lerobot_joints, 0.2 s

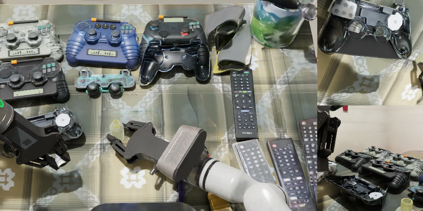R joints 4 114 -122 -91 -104 -24 116, 359 47 28, 53 77 -35, 82 -57 0, 27. L joints -39 -84 87 84 90 109 -243, 279 149 106, -18 -51 -84, 42 -81 40, 18. Camera 12 6 873, 43 -4 -90, -3 -100 3
{"right_j1.pos": 4.1, "right_j2.pos": 113.7, "right_j3.pos": -122.3, "right_j4.pos": -91.2, "right_j5.pos": -103.7, "right_j6.pos": -24.5, "right_j7.pos": 115.7, "right_grip.pos": 40, "left_j1.pos": -38.7, "left_j2.pos": -83.6, "left_j3.pos": 87.1, "left_j4.pos": 84.4, "left_j5.pos": 90.3, "left_j6.pos": 108.6, "left_j7.pos": -243.2, "left_grip.pos": 27}

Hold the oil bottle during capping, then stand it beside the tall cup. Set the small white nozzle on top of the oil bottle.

{"right_j1.pos": 4.2, "right_j2.pos": 113.4, "right_j3.pos": -122.7, "right_j4.pos": -91.0, "right_j5.pos": -103.4, "right_j6.pos": -23.9, "right_j7.pos": 115.9, "right_grip.pos": 0, "left_j1.pos": -35.9, "left_j2.pos": -83.9, "left_j3.pos": 84.8, "left_j4.pos": 88.1, "left_j5.pos": 89.2, "left_j6.pos": 103.7, "left_j7.pos": -227.2, "left_grip.pos": 0}
